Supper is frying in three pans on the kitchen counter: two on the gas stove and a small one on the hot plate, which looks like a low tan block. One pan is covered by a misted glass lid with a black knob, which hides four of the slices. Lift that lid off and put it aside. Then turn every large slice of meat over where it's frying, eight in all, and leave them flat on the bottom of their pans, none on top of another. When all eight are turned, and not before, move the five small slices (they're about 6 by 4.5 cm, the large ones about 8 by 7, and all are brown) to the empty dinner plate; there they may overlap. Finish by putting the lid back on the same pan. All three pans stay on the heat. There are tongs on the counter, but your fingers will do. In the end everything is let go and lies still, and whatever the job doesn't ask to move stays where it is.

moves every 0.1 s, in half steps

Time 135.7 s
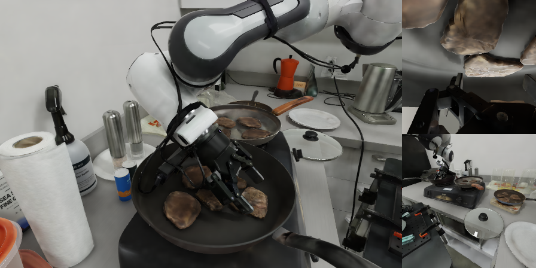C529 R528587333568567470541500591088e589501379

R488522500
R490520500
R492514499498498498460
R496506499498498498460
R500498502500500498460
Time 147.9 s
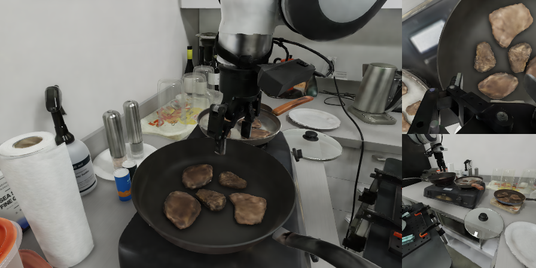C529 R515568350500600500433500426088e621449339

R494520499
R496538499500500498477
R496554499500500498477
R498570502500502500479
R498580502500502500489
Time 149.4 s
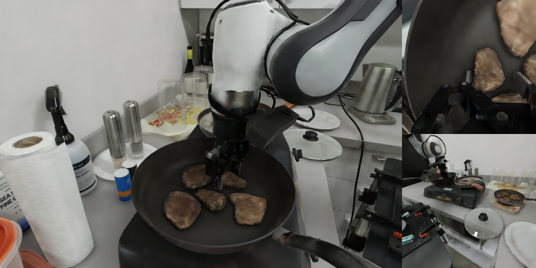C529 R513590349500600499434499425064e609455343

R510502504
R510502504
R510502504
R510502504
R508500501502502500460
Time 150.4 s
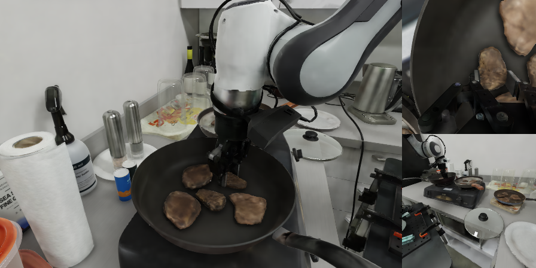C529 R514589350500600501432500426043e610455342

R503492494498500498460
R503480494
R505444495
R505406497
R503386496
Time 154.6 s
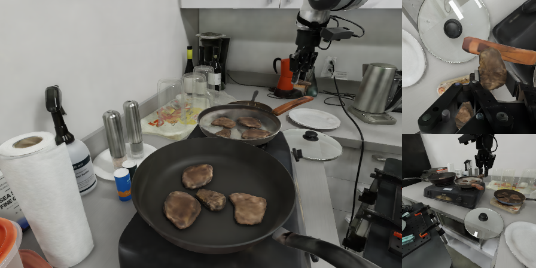C529 R585561449499600499420499440042e638447354

R579586657501506496490
R576600656503506496490
R573612658503506496490
R573620658505506497490
R575622660505506497490
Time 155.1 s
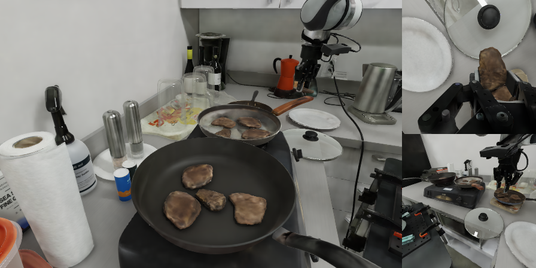C529 R601577472499600498417498444042e632457372

R577624661505506497490
R579622661505506497490
R577622661505506497490
R575624658505504497490
R572624656505504497490
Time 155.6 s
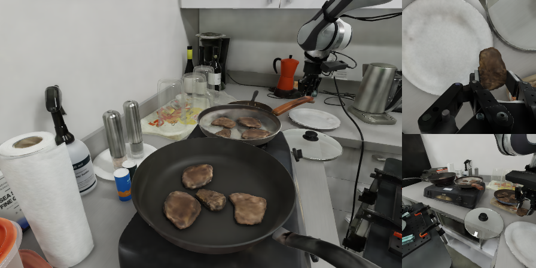C529 R617596496499600498415498448042e630474392

R559616635
R548606617503502496490
R528582588
R514562565
R501540543
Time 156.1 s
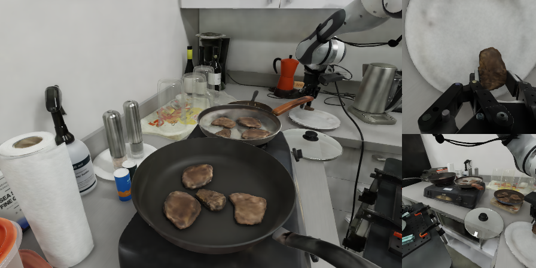C529 R626610511500600499414499450042e633492404

R497524530
R496516522
R497512516
R500514512
R502516511
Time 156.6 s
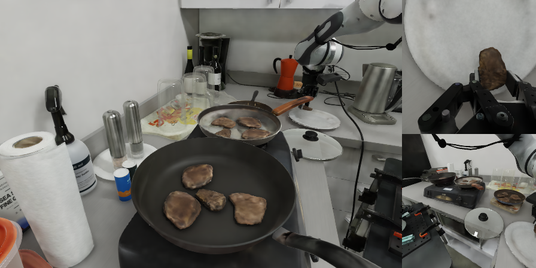C529 R625611513500600499414499449042e633495405

R503516509
R503512507
R503506507
R501500504
R502498502
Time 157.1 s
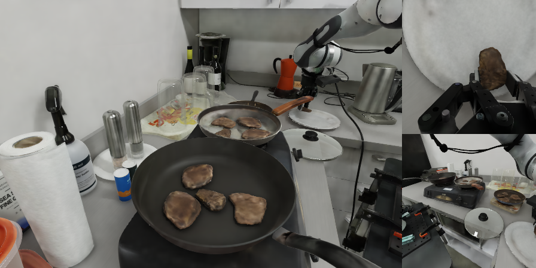C529 R625613514500600499414500449042e632498406

R502496500
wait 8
R500510498
R502520498
R502536498
R504552501
R504554503
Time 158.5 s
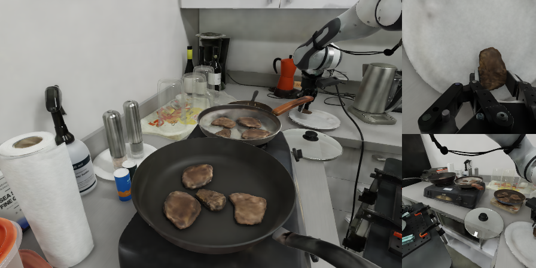C529 R626616514501600499414500449042e632499407

R501550506
R498534510
R496520512
R496508513504502503514
R494504513504502503513
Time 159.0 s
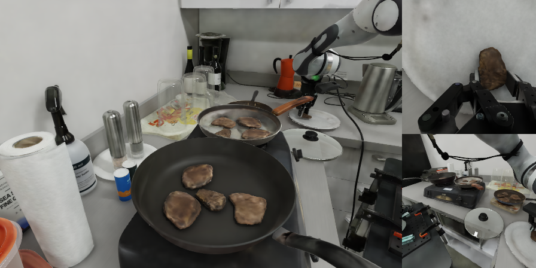C529 R627621513502600499414501449045e632502408

R494504513504502503513
R494506511502502502508
R496506510
R497508508
R497506504
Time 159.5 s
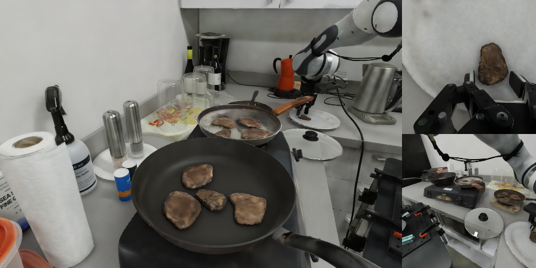C529 R626621514501600500414501450055e632502408

R496504501
hold
hold
hold
hold
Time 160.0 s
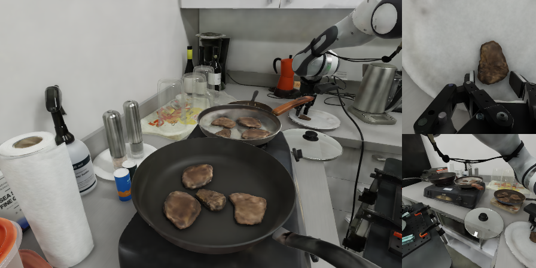C529 R626622515501600500413500450055e632503408

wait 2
R500488498
R500476498
R494452487500498500500
R488428474
R473402445498494500532
R457384414496492499532
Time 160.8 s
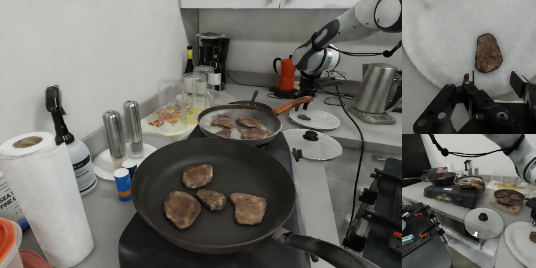C529 R623614515499600502414500449062e632497406

R441376377494490497530
R434374349494488497521
R434376333495488495513
R440378326497488493505
R446382325499488494500
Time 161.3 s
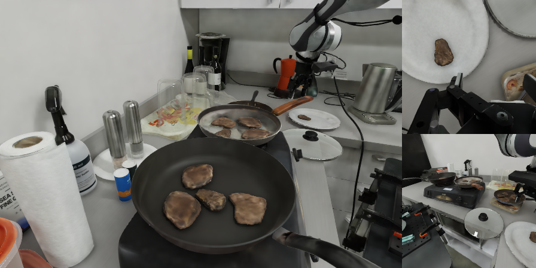C529 R606593497498600499417498444087e628475392

R447384327501488494500
R449388329501488494500
R449390331501488494500
R445400329501488494500
R443408326501486494500
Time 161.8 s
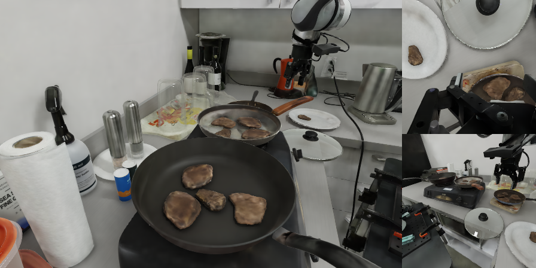C529 R591573472498600500421499438087e629457371

R440426322501486496500
R437440319501486496500
R435460317501486496500
R435474317501484496500
R433486319501484494500
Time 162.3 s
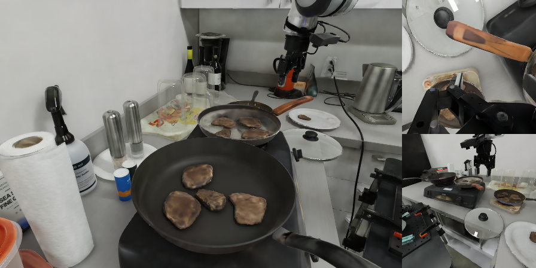C529 R573564443498600499427498432087e635448355

R434494323501484494500
R433500327503486496500
R433504331503486496500
R432506337505486497500
R431506341507484497500
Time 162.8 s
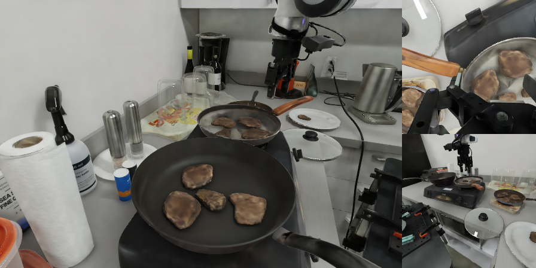C529 R554564412500600497433497426087e636445345

R430508345507484497500
R428508346506484499500
R427508350506486499500
R427508352506486499500
R425510354506486499500
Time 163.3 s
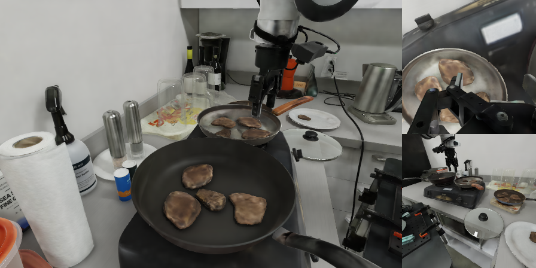C529 R537565382500600497440498420087e634445340

R421514355506484499500
R414516358506484499500
R407518363506484499500
R405520365505486497500
R400520366505486497500
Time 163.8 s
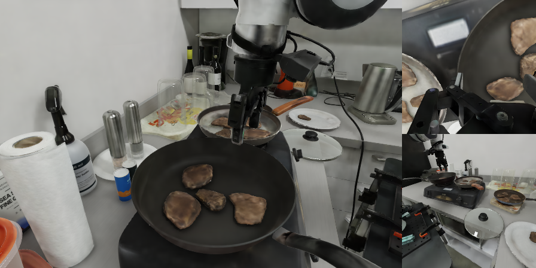C529 R520566353499600498447498415087e627447338

R409520378505486497500
R417518391505488497500
R440516421505490495500
R456514446505492495500
R478510476505494495500
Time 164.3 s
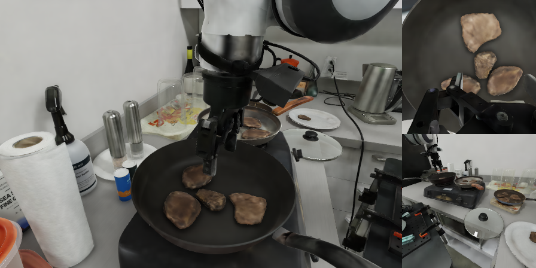C529 R506568333498600497452497412087e616451338

R491508494507496495500
R501506504507498495500
R507504505507498495500
R509504506507498495500
R509504506507498495500
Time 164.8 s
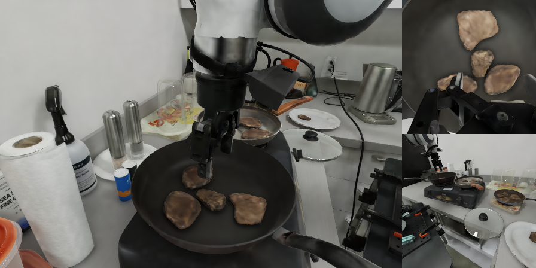C529 R505568333499600498453498412087e614452338

R508504503507498497500
R504502501
hold
hold
R501500504
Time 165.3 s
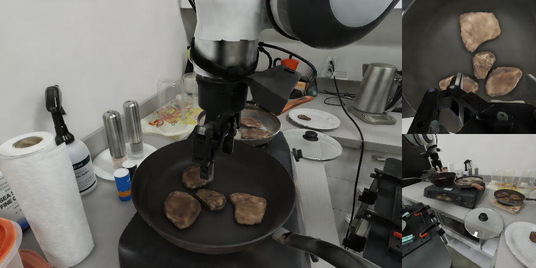C529 R506568333501600500453500412087e614452338

R501500504
hold
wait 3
R500508500
R500516500
R500536500500500500478
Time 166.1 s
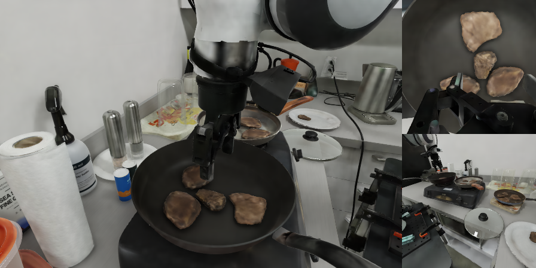C529 R506569333501600500453501412086e614452338

R500556500500500500478
R498572500500500502481
R496584499499500504490
R498580498
R498572498
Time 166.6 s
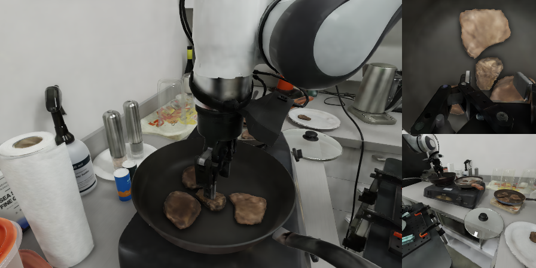C529 R506581333502600501454501411066e608455340

R498556498
R496546497
R496534497
R498526498
R498518498
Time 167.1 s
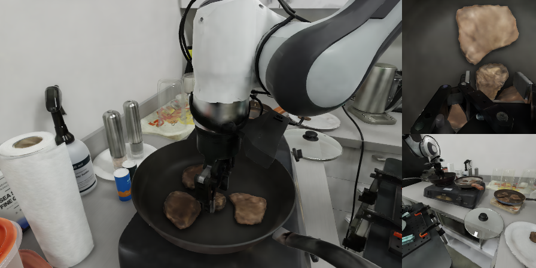C529 R506588333502600501454501411066e604458341

R498514498
R498510498
R498506498
R500506498
R500504500
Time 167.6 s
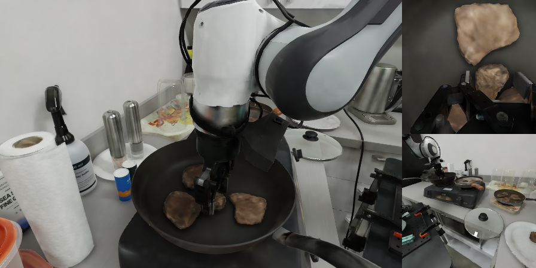C529 R506590333501600500454501411066e604459341

R502504500
hold
R502500500500500500460
R502496500500500500460
R502498500500500500460
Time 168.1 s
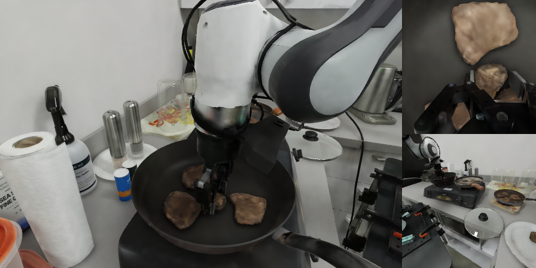C529 R505589333500600500454500411050e604458341

R506502503498500498460
R506504503498500498460
R506504501498500498460
R506492501498500498460
R506480501
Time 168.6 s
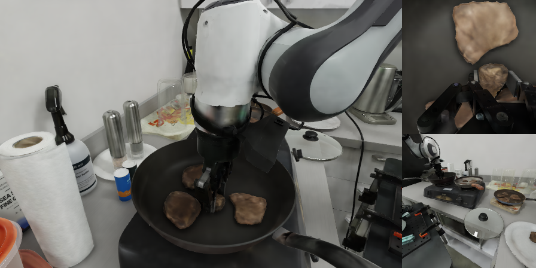C529 R505589333499600500454500411045e605458341

R506444501
R506406501
R504386499
R501376492
R502406488
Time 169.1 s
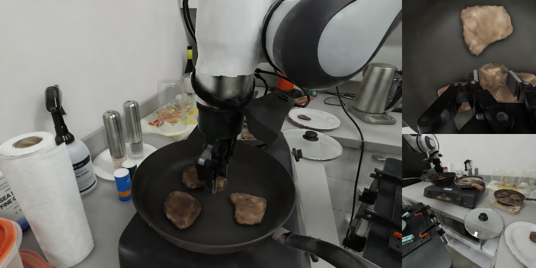C529 R506577335500600502452502412045e610454339

R502440486
R500468486494496497490
R500484488494496497490
R498486488494496497490
R496486489494498499490
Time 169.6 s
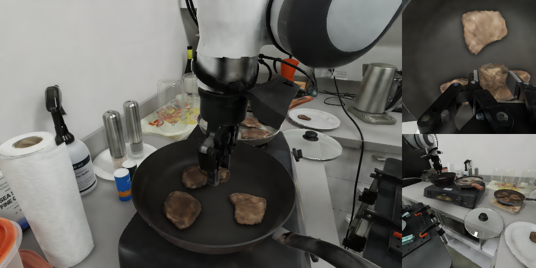C529 R507573334500600501453501412045e613453339

R495488493
R496490497
R498496500
hold
hold
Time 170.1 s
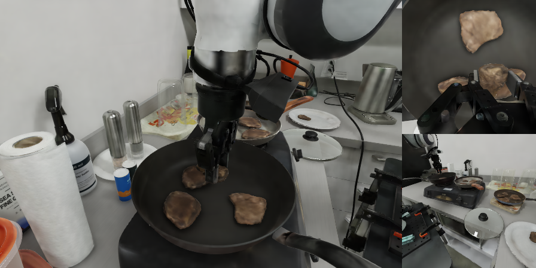C529 R506571333501600500453500411045e613452339

hold
R512496512
R521492522500504500490
R544484550500508500490
R569476574502512500490
R597468603502516500490
R618464623502518500490
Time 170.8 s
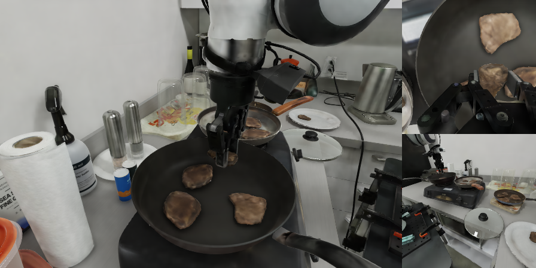C529 R513568344501600499448500415045e619450339

R632466633502520502490
R638470636504520503490
R640478635504522503490
R639484630504522503490
R637490628502522502490
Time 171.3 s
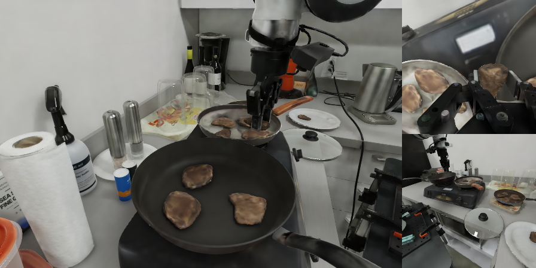C529 R535564371502600499437501423045e635445337

R633492629501522504490
R631492629501520504490
R627492628501520504490
R625492628503520505490
R623492628504522503490
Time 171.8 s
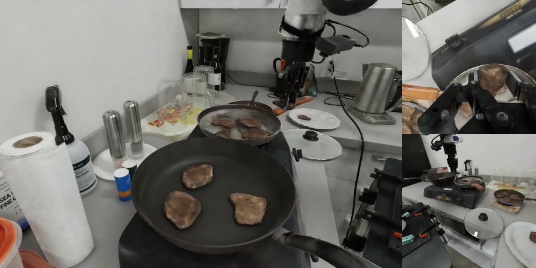C529 R559562397501600498426500432045e645443336

R623492630504522503490
R622492632504520501490
R624494634504520501490
R624494636504518499490
R621492642505518497490
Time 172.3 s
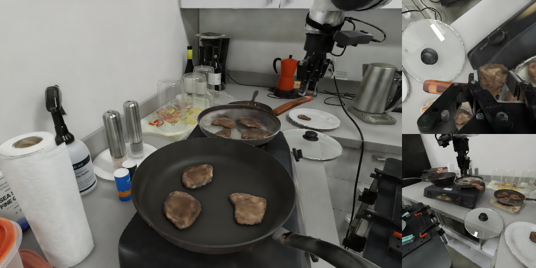C529 R582560421498600498417497444045e649443338

R618492645505518497490
R617500649503520494490
R617508651503520492490
R611532648501518492490
R608552645501518492490
